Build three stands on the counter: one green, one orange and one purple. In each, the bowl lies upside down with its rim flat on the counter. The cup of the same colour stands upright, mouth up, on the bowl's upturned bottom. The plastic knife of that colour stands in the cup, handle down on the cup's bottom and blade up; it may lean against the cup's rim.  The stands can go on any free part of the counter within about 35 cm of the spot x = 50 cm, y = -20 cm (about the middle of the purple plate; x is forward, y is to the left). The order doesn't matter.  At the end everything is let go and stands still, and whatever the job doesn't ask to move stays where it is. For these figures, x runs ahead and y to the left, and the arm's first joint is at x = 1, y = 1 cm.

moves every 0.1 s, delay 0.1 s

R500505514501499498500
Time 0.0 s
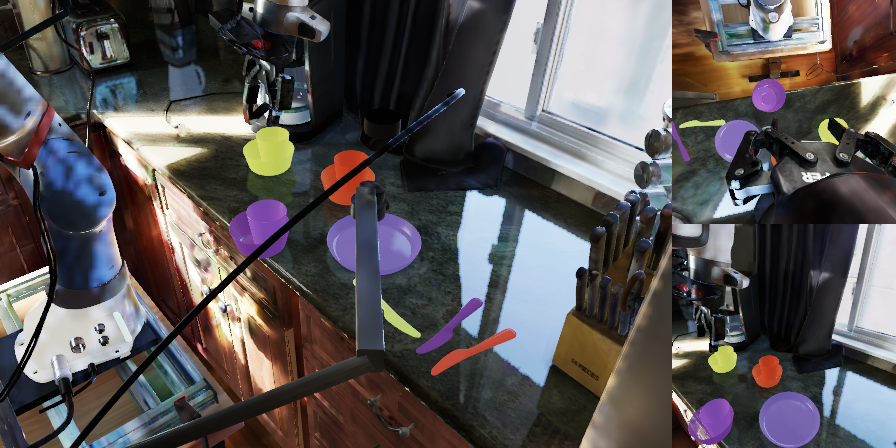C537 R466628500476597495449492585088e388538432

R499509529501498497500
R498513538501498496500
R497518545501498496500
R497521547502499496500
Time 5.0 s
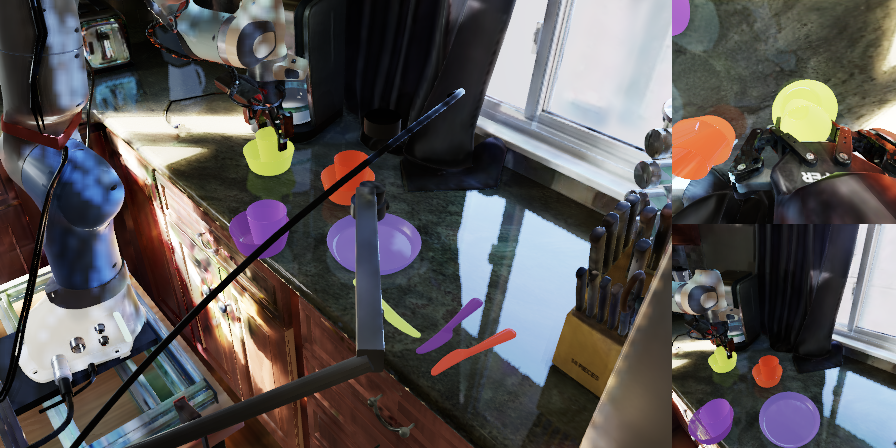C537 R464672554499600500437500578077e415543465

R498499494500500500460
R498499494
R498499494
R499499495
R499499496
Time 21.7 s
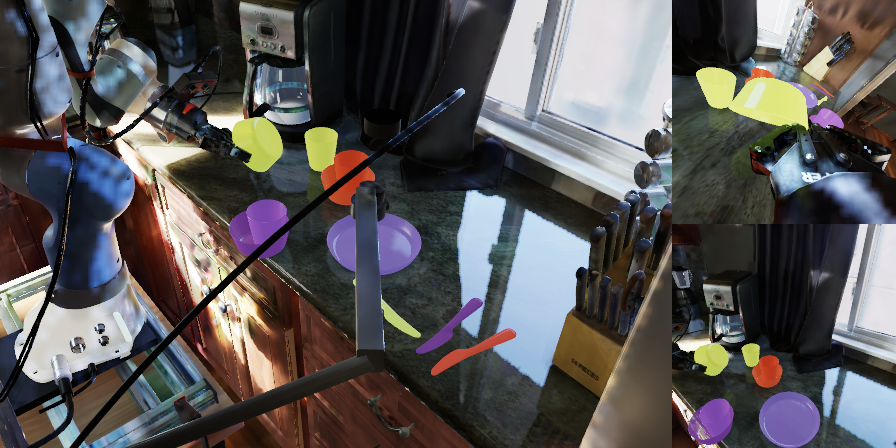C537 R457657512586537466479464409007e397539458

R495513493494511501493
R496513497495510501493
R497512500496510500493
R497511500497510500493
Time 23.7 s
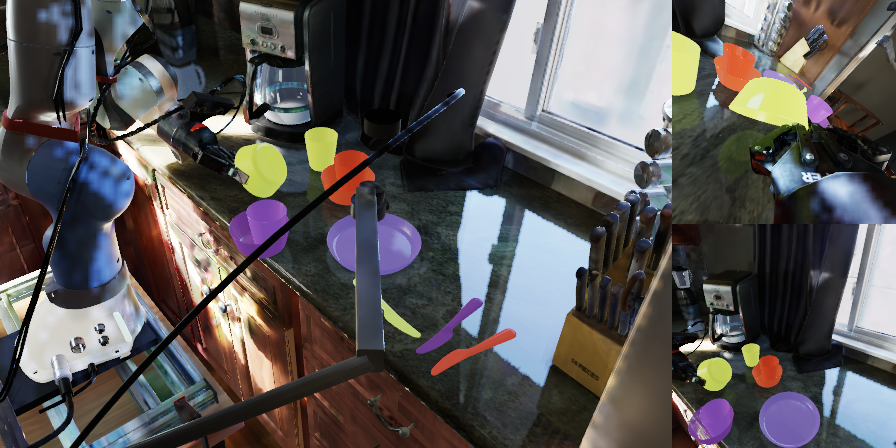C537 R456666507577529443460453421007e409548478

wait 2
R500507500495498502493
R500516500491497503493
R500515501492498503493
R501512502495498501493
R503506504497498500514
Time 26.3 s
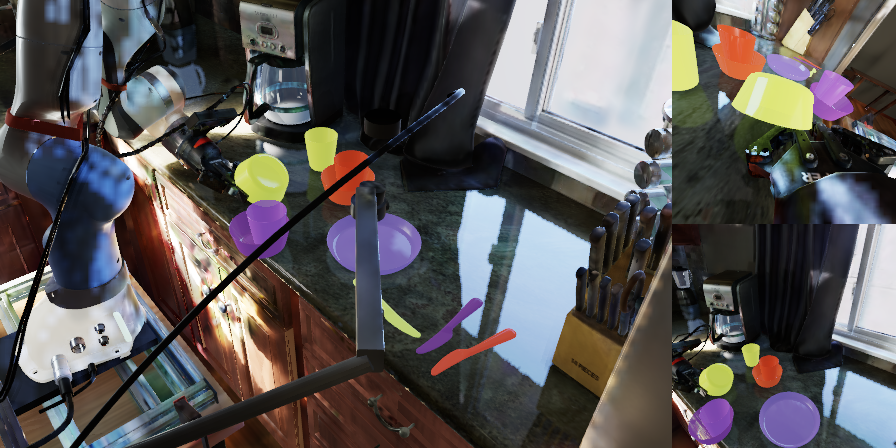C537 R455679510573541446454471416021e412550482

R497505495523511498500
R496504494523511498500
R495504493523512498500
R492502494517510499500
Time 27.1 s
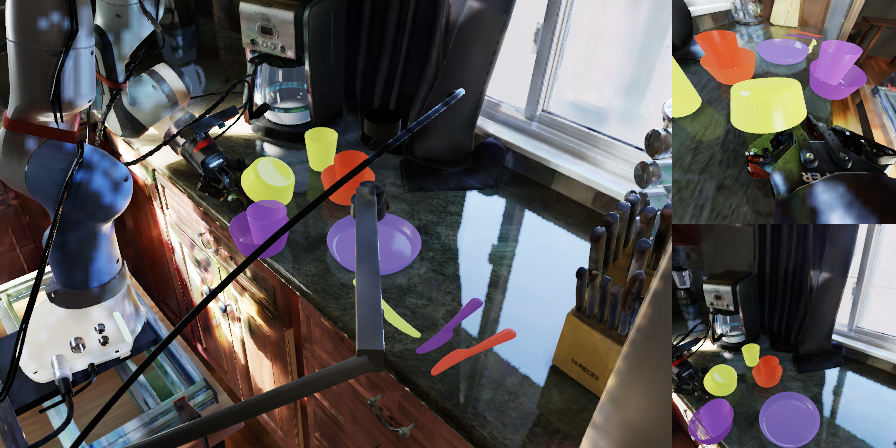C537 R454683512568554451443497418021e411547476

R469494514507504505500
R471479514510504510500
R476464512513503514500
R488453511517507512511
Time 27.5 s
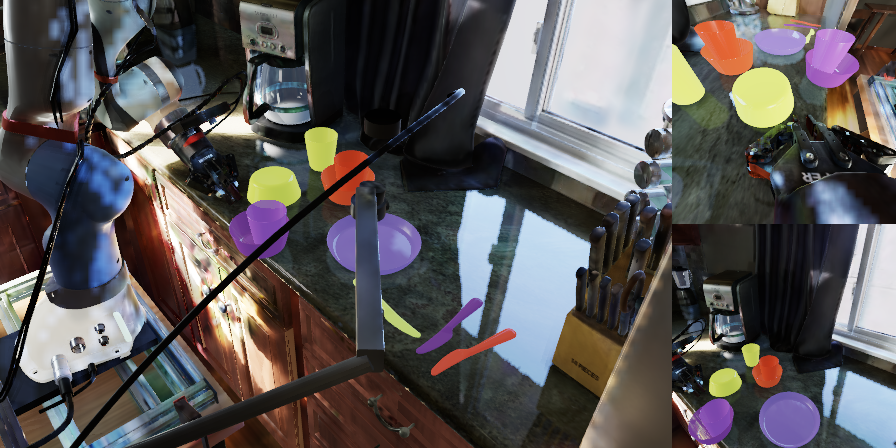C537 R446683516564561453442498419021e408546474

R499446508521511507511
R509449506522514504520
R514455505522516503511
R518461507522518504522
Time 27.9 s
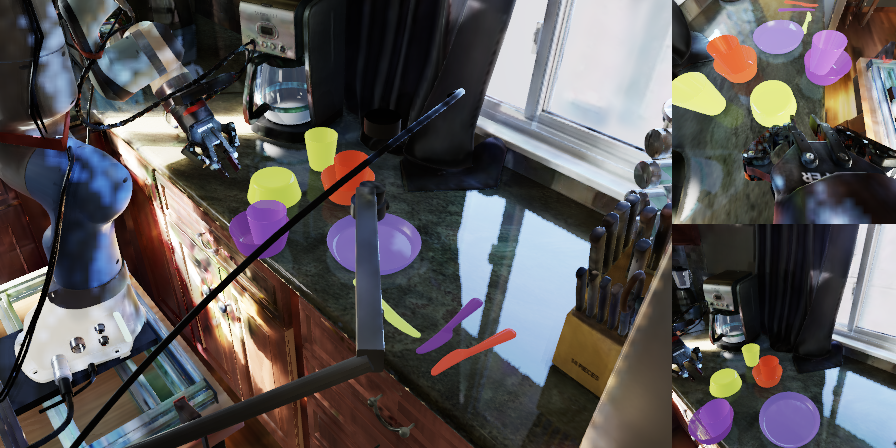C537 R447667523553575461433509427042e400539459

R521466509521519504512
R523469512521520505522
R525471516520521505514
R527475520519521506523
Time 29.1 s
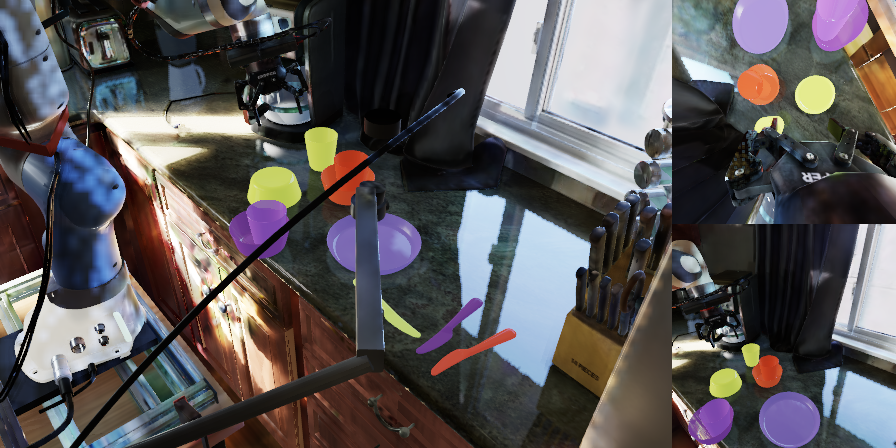C537 R475650539523596484403521488088e405539454

R534520532513526510500
R531523530512525510500
R526522527510523510500
R521520523508520509500
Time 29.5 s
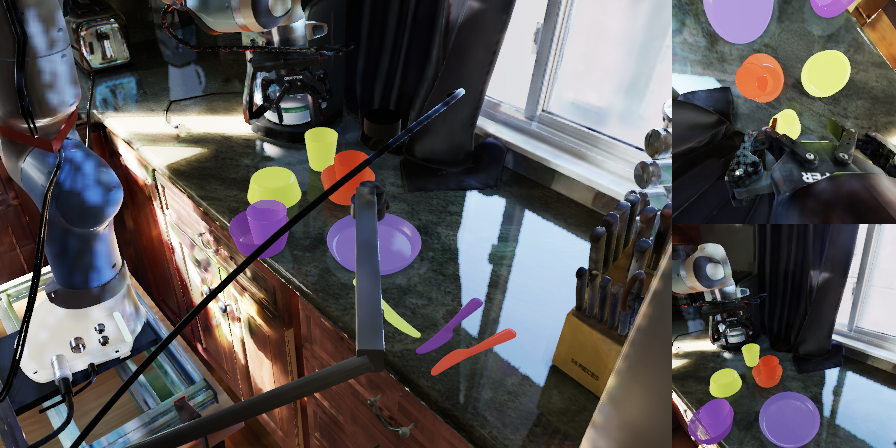C537 R484654545513599491401514509088e413541460

R513514518506515506500
R509512516505513506500
R506511514505511505500
R506510512505511505500
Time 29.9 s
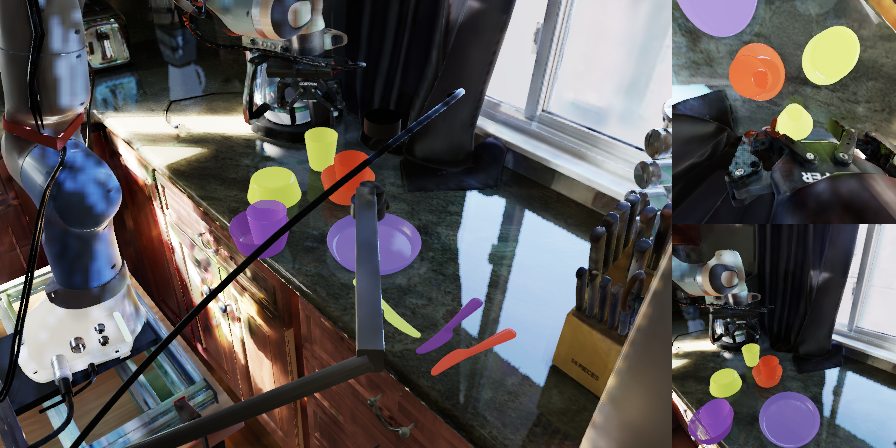C537 R489659549507600494403508522088e419544465

R506510510504510505500
R506509509504510505500
R505509509504509504500
R505509510504509504500
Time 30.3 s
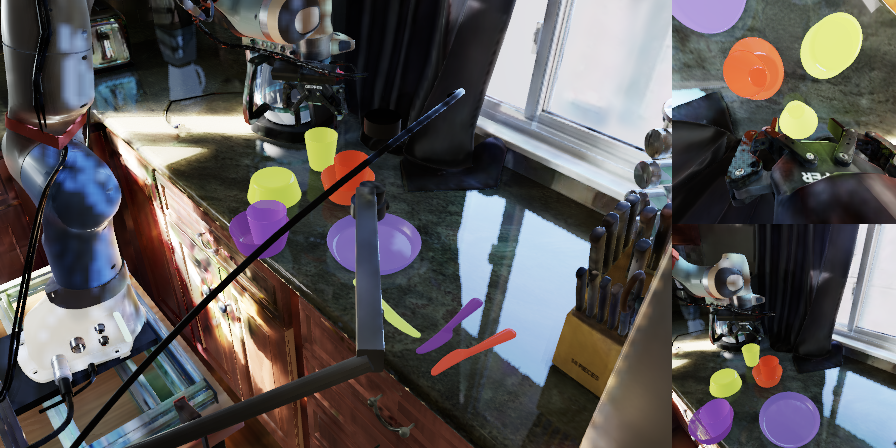C537 R491661551503600497404504528088e422546466

R504508509503509504500
R502506508503507504500
R501504506502506503500
R499503505502505502500
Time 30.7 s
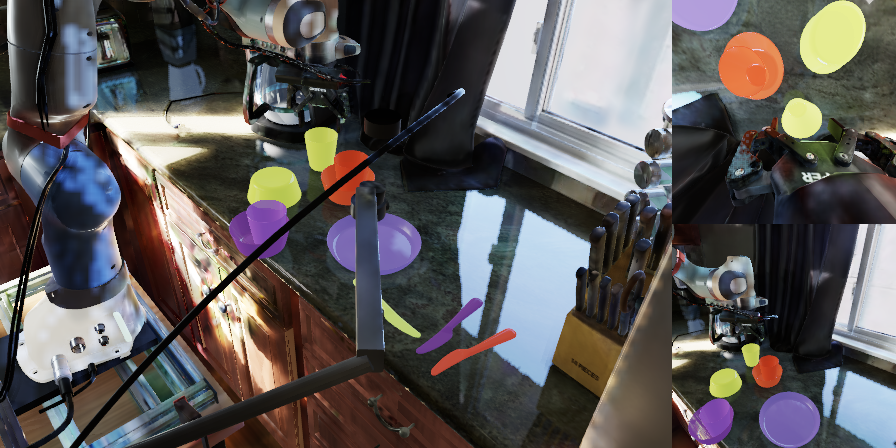C537 R493663552501600498405502532088e423547468

R498502504502505502500
R498501504502504502500
R498501504502504502500
R498502503501503502500
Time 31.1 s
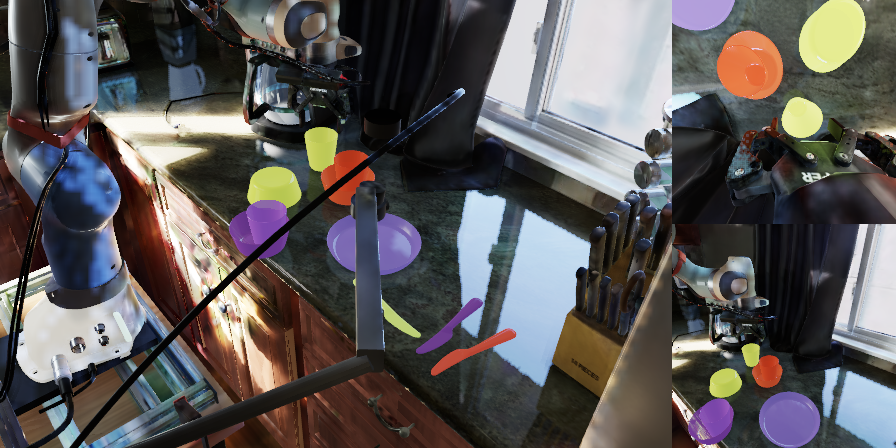C537 R493663553501600499406501534088e424547468

R499502503
R499501502
hold
hold
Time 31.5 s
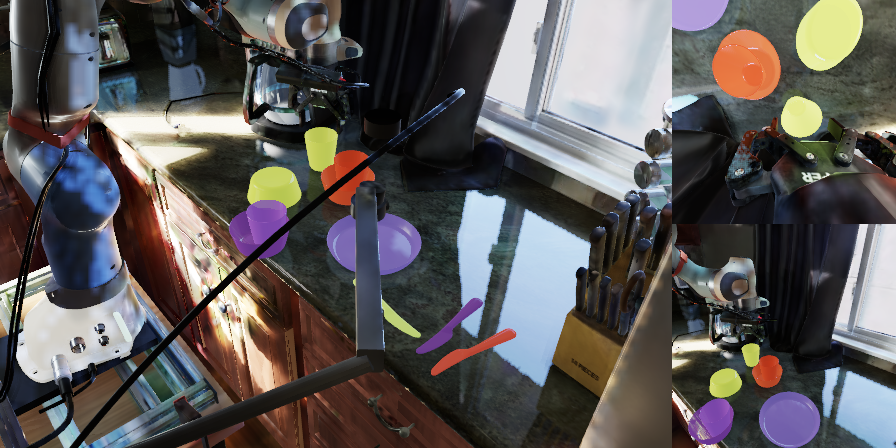C537 R493663553499600500407499536088e424547468

hold
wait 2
R500508500
R500516501
R500525501
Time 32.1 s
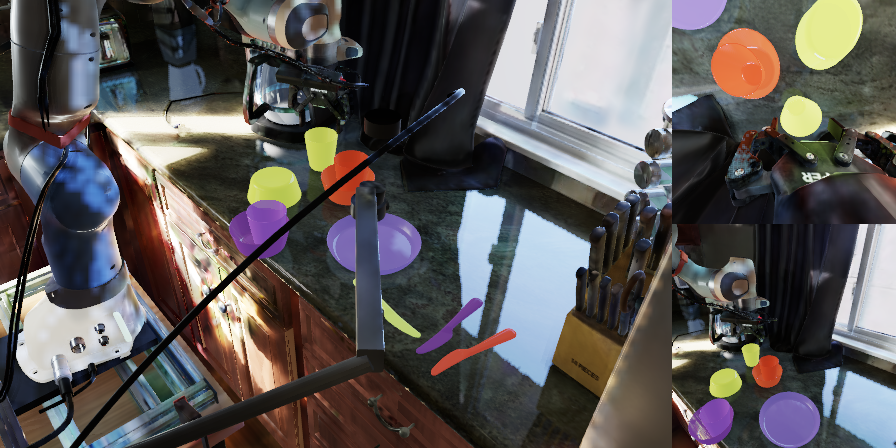C537 R493664554499600500407499536088e425548469

R501531502
R501525500
R500516498
R500507497500500498460
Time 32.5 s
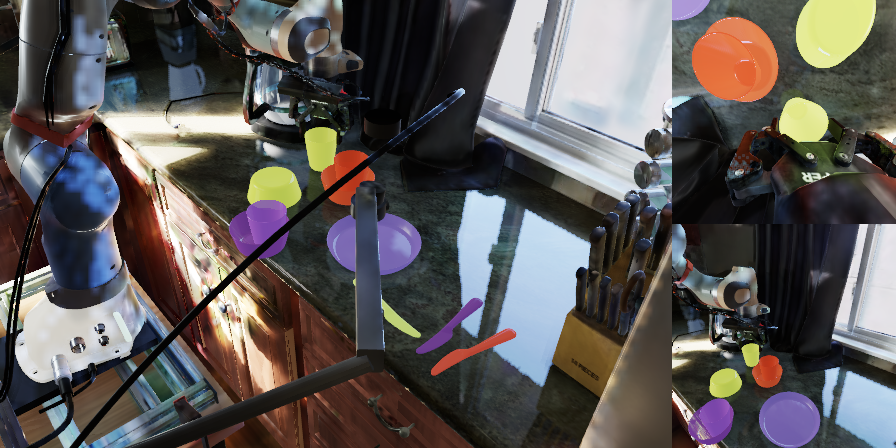C537 R492672554497600499407498536088e428550471

R500501497500500498460
R500499497500500498460
R500499496500500498460
R500499496500500498460
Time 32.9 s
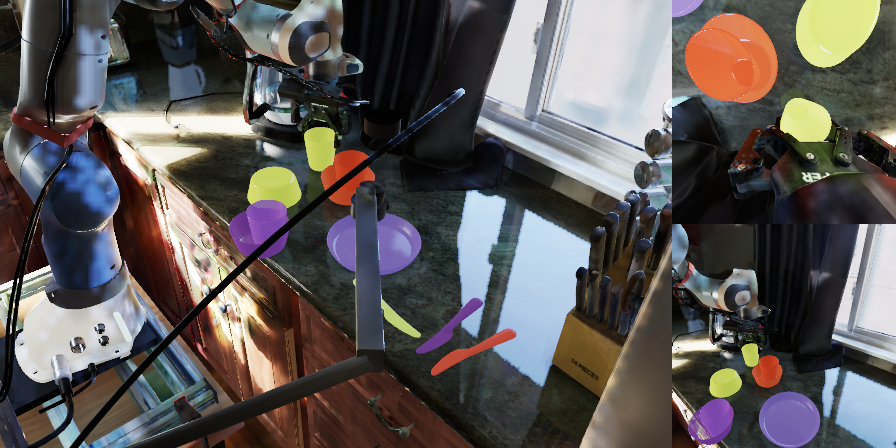C537 R493672554497600500407498536077e428550472

R500499496500500498460
R499499495
R499500495
R499500495
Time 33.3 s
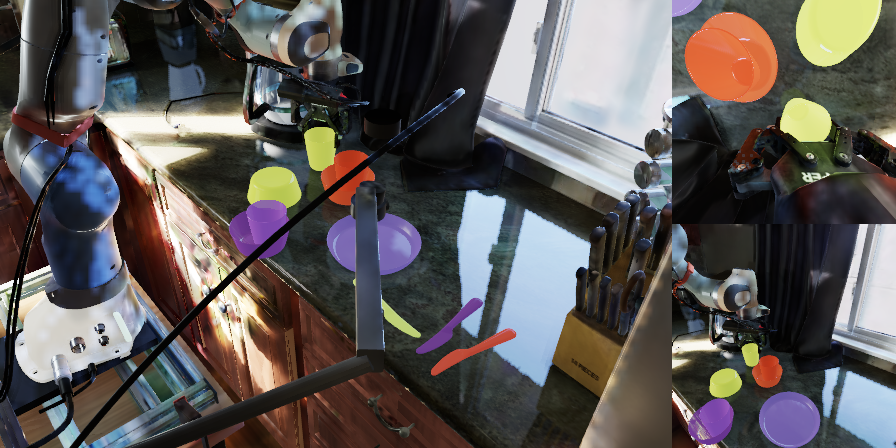C537 R493672554498600500407498537077e428550471

R499500497
R500483498
R500467499
R496447495500502500490
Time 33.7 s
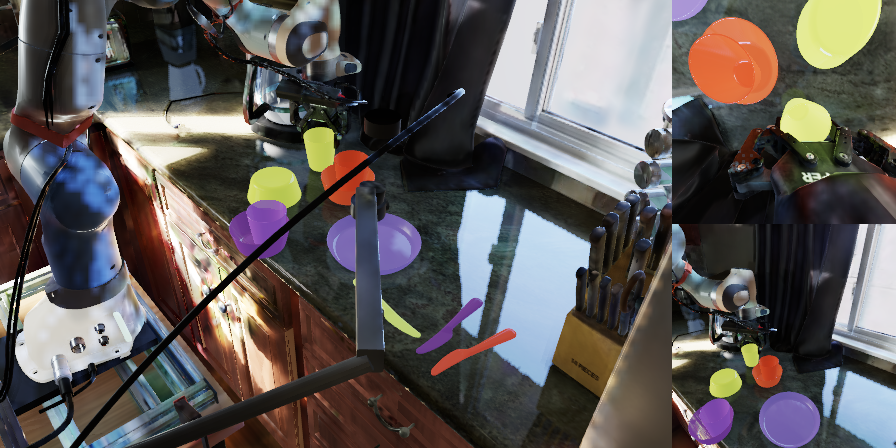C537 R492671554500600500407500537077e426549470

R491432490499505501490
R479432477499508501490
R469439467500510502490
R461459461500510503490
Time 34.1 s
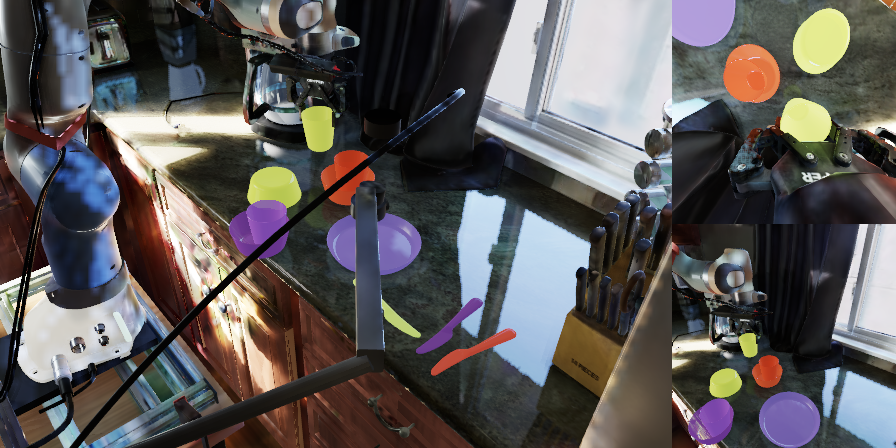C537 R491655550502600499409502541077e419544464

R458476458501509503490
R458487459501508503490
R459497460501507503490
R461503463501507503490
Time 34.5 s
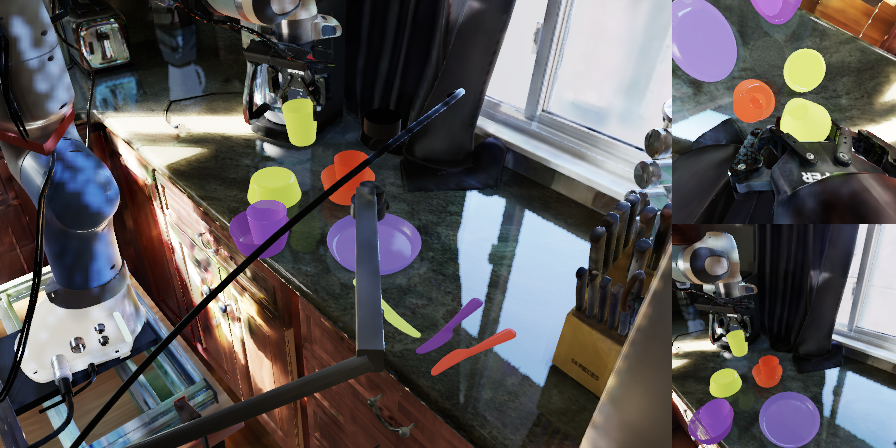C537 R480647537501600498413502549077e406539452

R465506468502507502490
R474505478503506501490
R480508485503505501490
R485509492503504501490
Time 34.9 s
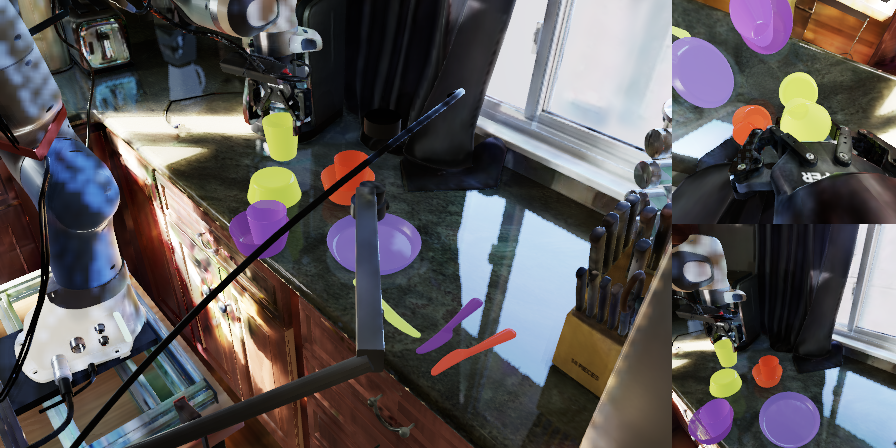C537 R472650527501600497416502554077e399537445

R488511496503504501490
R491510499503503502490
R492508501503503502490
R494505503503503502490
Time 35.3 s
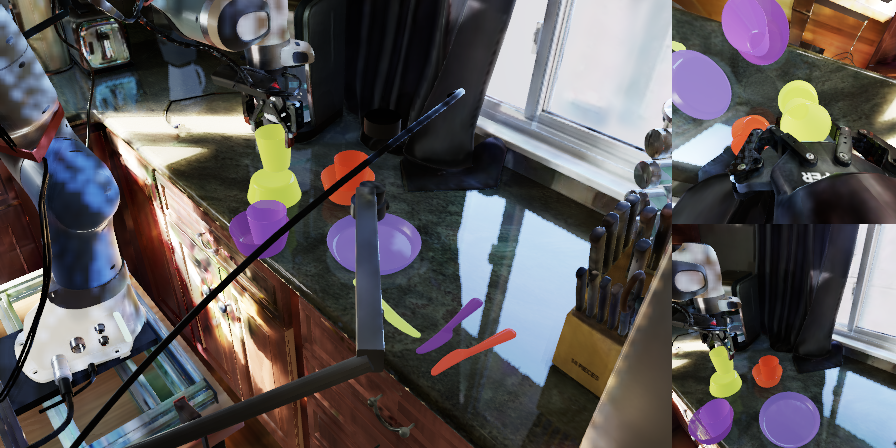C537 R469655523501600497417502556077e397537444

R495503503503502501490
R495502504503502501490
R495502504503502501490
R495501504503502501490
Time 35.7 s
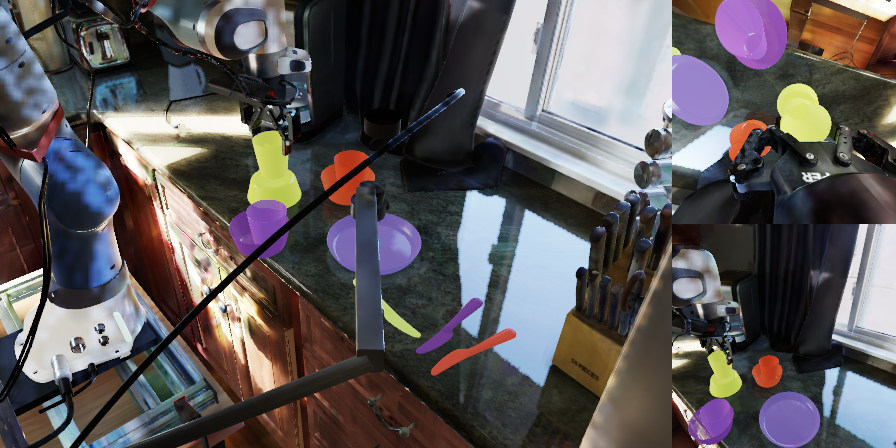C537 R468658522501600497418502558077e397537443

R497498506503502501490
R498496507503501501490
R498494508503501501490
R499494508503501502490
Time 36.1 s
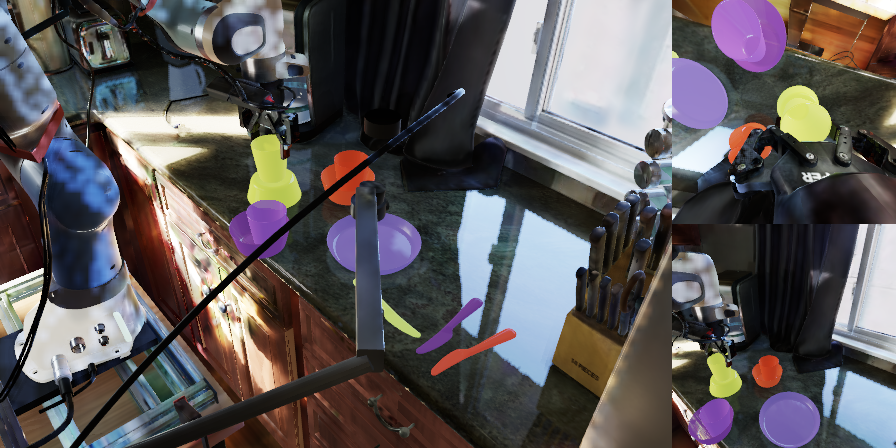C537 R467659521501600497419502558077e397537443

R499494509503501502490
R499494509503501502490
R500494508
R501495506
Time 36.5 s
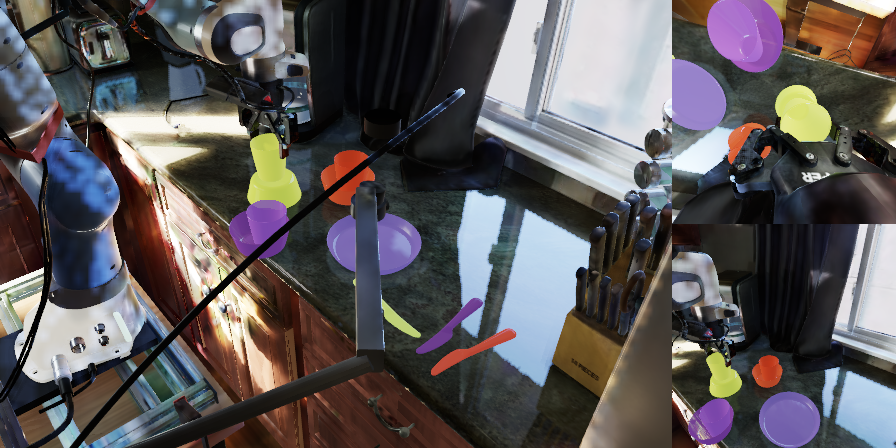C537 R467659522500600499420500560077e396537443

R501497505
R500499503
hold
hold
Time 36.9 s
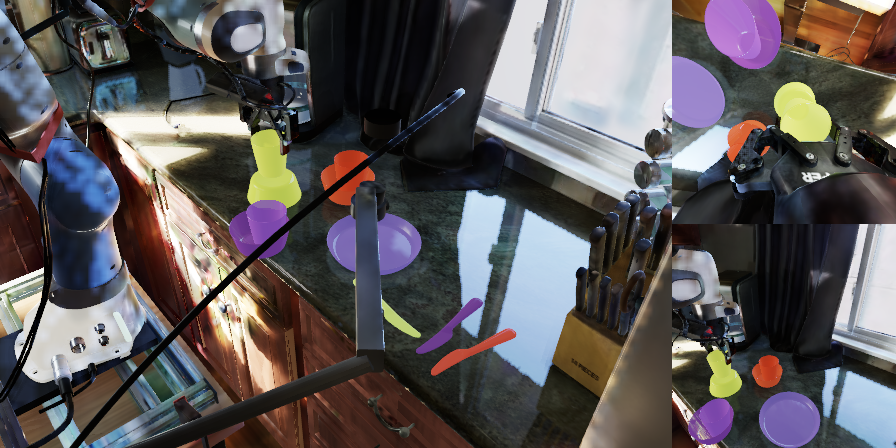C537 R467657523500600501420499560077e396537443

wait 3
R501502501
R503503502
R503508503
R503513502
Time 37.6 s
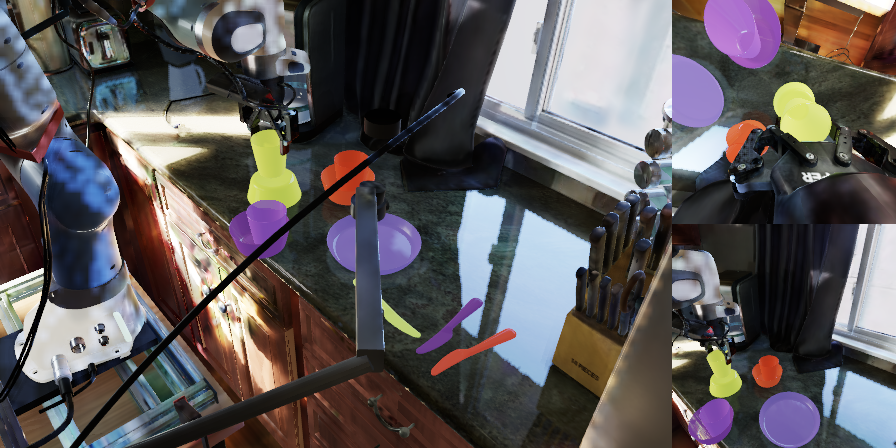C537 R467658523499600501419499559077e397537443

R502511501499500500514
R503508502500500499511
R504504503500500498511
R505502503501500498506
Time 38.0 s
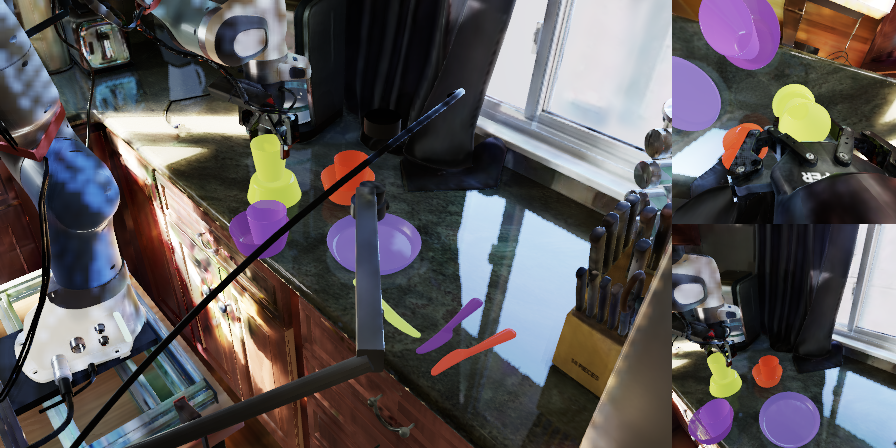C537 R466661523498600499419499559088e398537445

R505501502
R505501501
R504502500
R503502499
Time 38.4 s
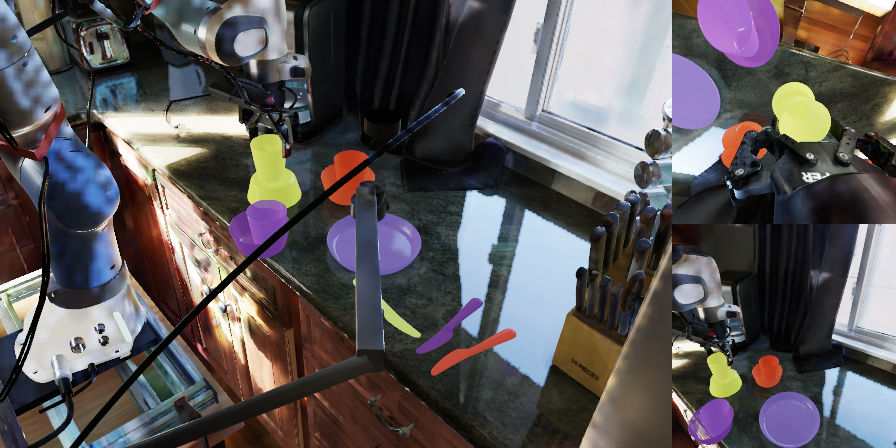C537 R467660524498600500419499559088e399537445

R502502498
R502501498
R501501497
R501493498
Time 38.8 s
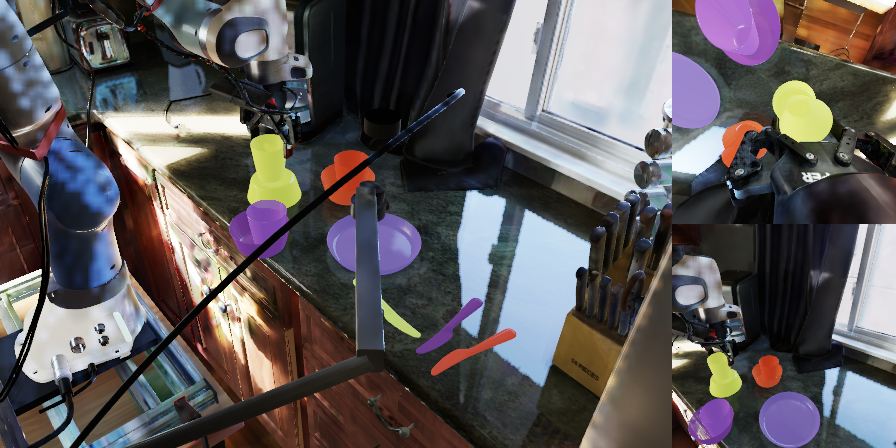C537 R468661524499600500419499559088e399537445

R500486498
R500471498
R499457498
R514447498
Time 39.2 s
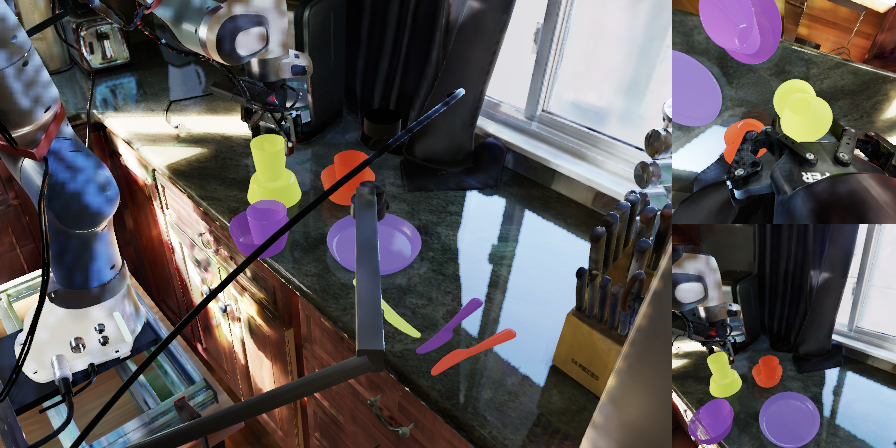C537 R468658525499600501419499559088e398537445

R529442498
R542454497
R548469497
R547483499498499502500
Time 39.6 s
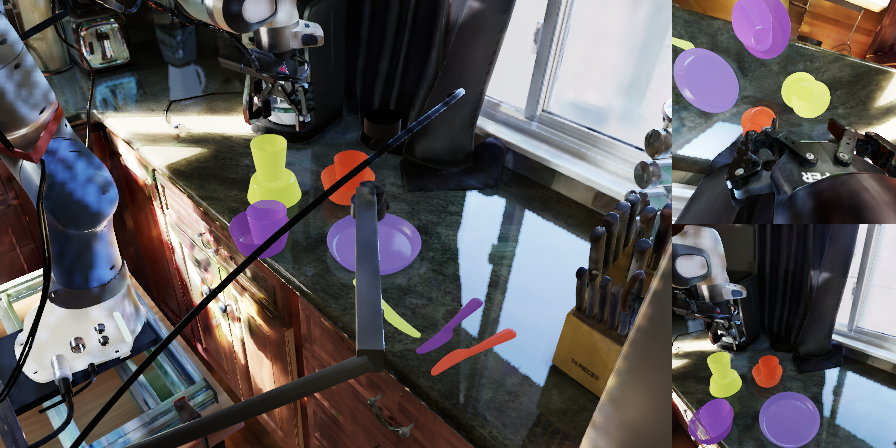C537 R477644525502600502420500560088e397537443

R545500502497498503500
R544511504497498503500
R543518504497498503500
R541525504498499503500
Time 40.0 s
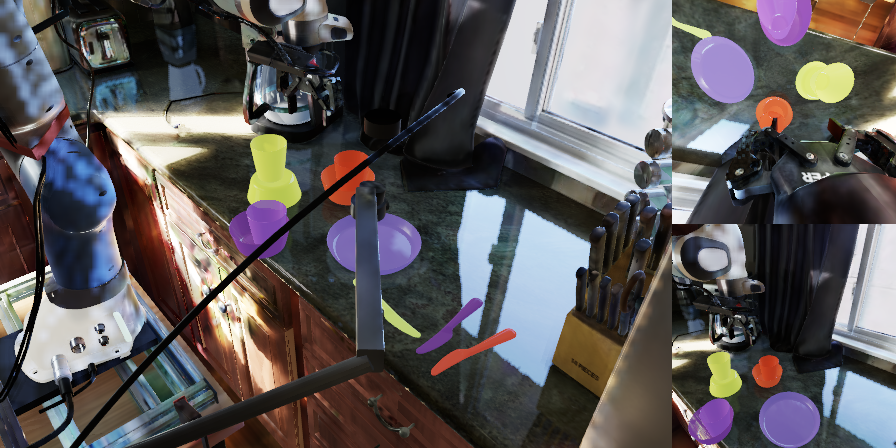C537 R491643524501600501420501560088e405538448

R540529505
R537530506
R528523506
R522521506
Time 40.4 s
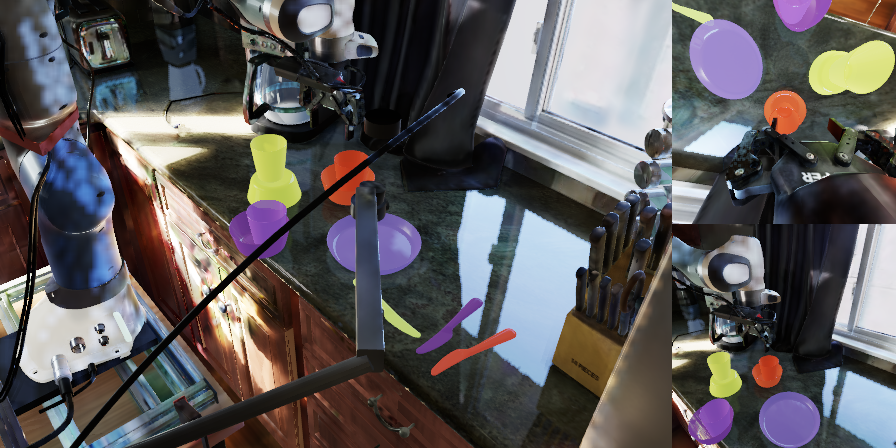C537 R500651524500600500420500560088e414540453

R518518506
R515516505
R514514503
R512512502
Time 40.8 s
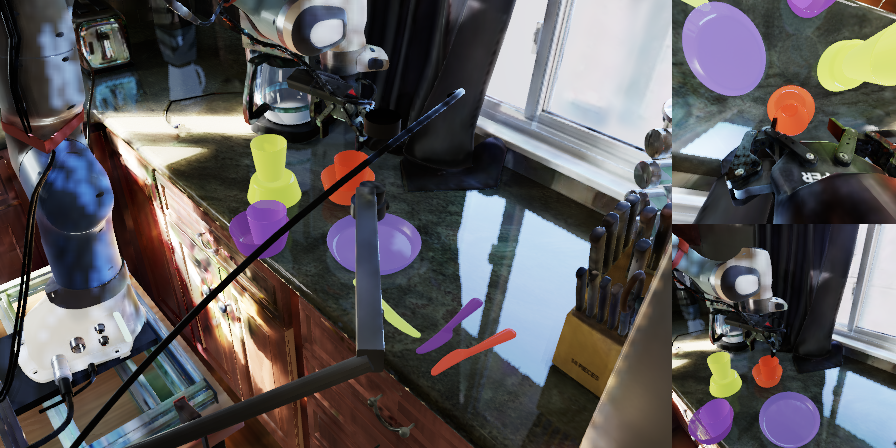C537 R505657525499600500420500560088e419542457

R511510502
R509508502
R509507503
R509507503
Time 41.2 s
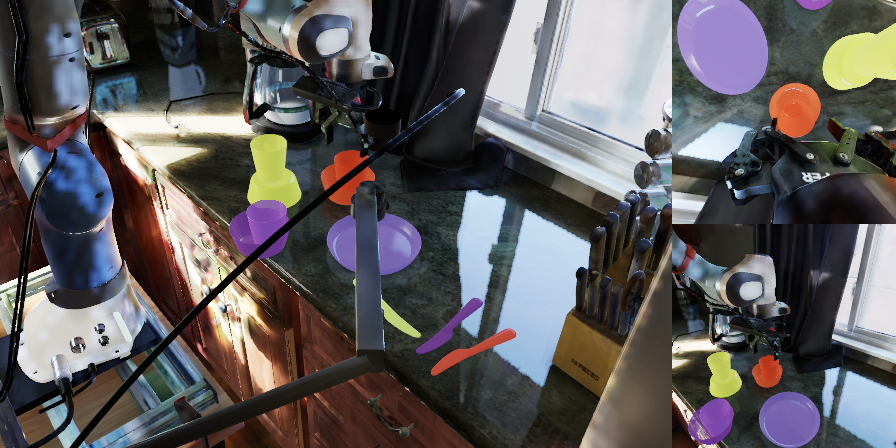C537 R507661525499600500420500560088e422543459

R508507502
R507505502
R505502501
R504500502
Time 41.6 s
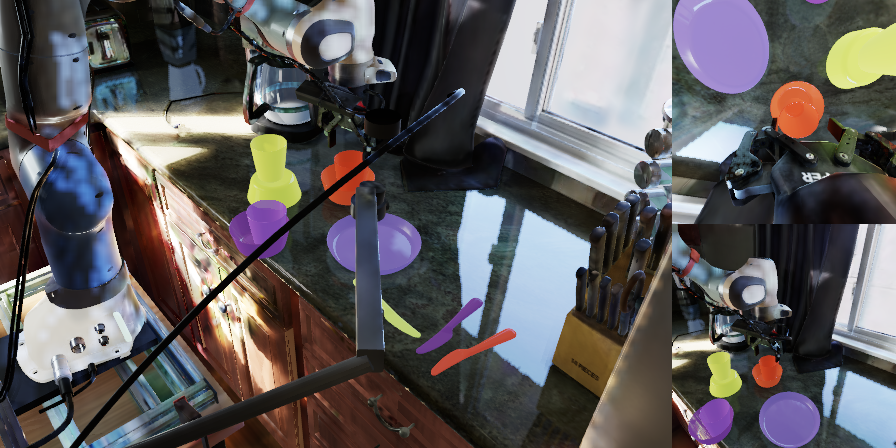C537 R509663525499600500420500560088e423544460

R503499502
R503499501
R503499501
R502499501
hold
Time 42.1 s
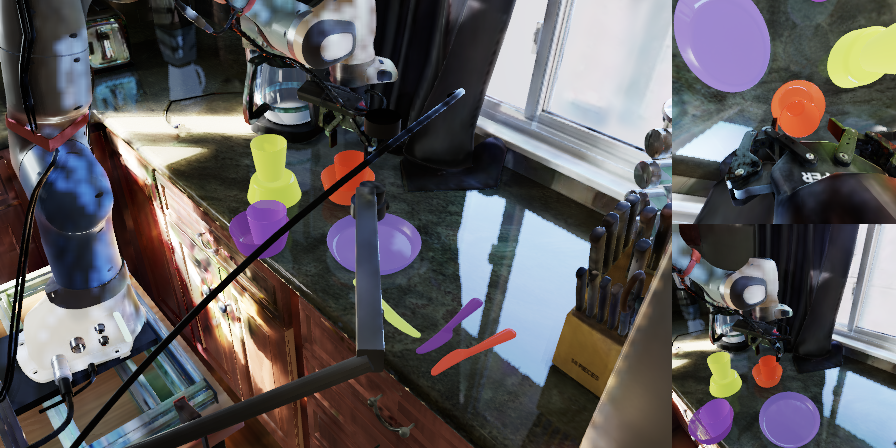C537 R509663526500600500420500560088e424544460

hold
hold
hold
hold
hold
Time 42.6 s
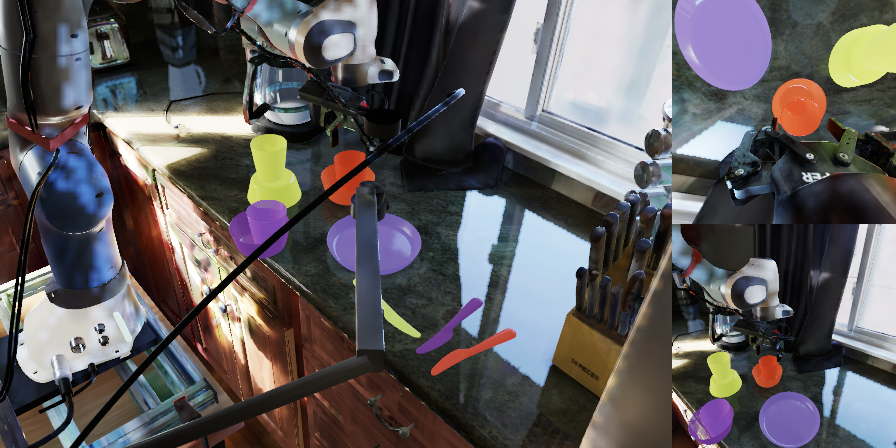C537 R510663526500600500419500559088e424544460

hold
hold
hold
hold
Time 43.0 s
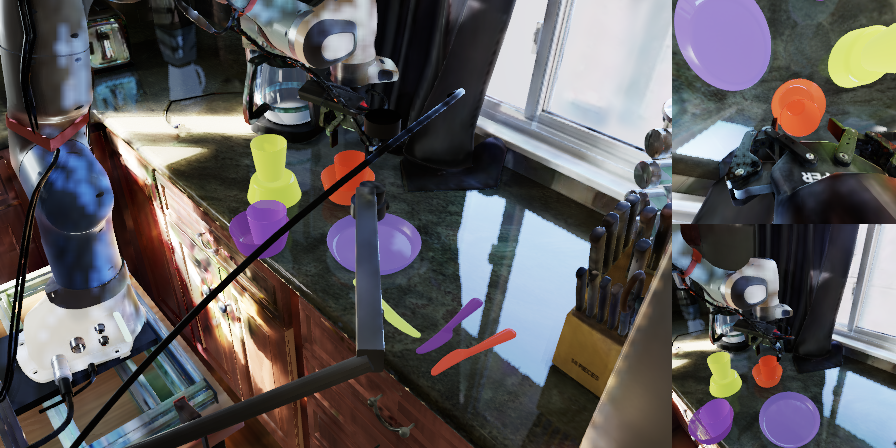C537 R510663526500600500419500559088e424545460

hold
R501508500
R502516501
R502526501
R503532502
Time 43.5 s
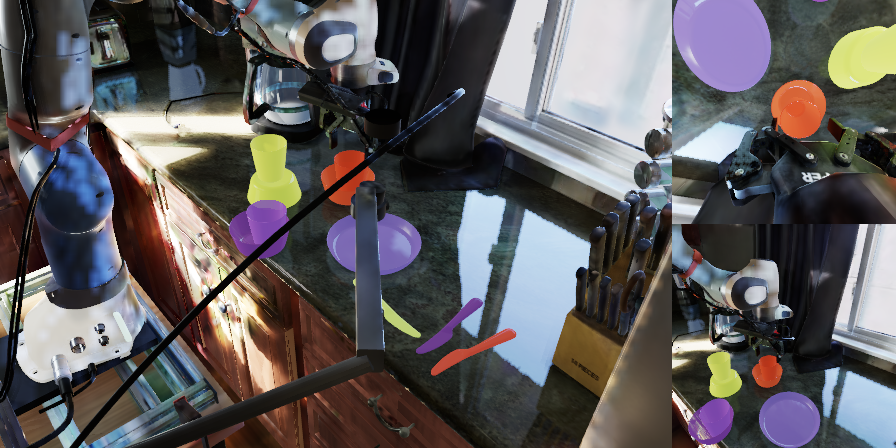C537 R509665525498600499419499559088e425545461

R503526502
R501518501
R501508500501500498460
R501503500502500498460
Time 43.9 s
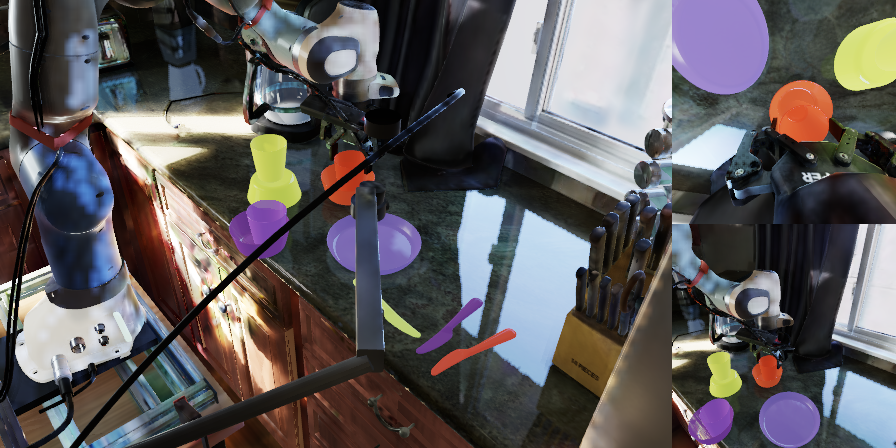C537 R509671526497600498419499559087e428547463

R501501501502500498460
R501501501502500498460
R501501501502500498460
R501501501502500498460
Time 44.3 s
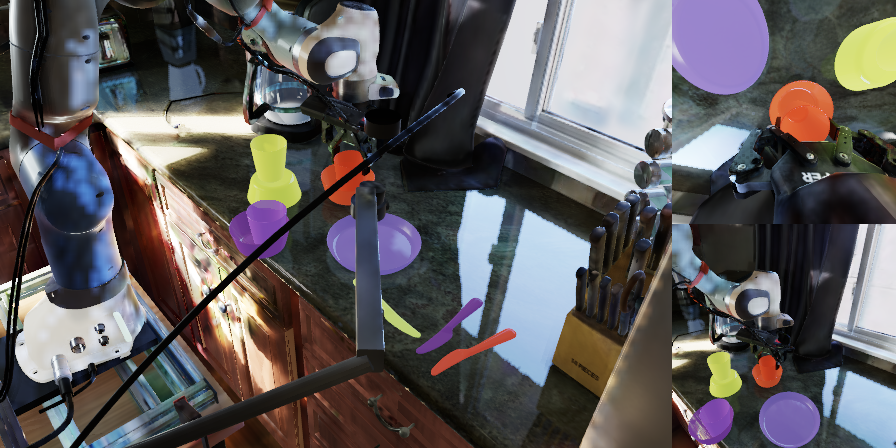C537 R510671526498600498419499559077e428547463

hold
R498501499
R498501498
R497501498
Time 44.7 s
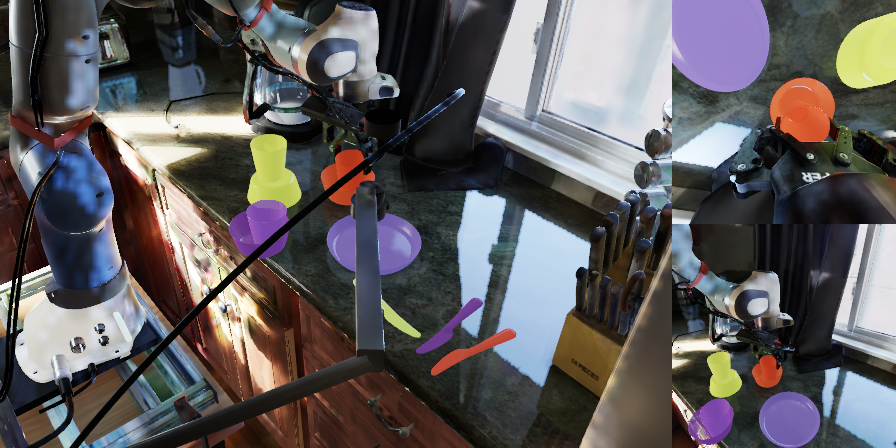C537 R510671526499600499419500559077e428547463

R497486498
R496471497
R496452497
R495437496
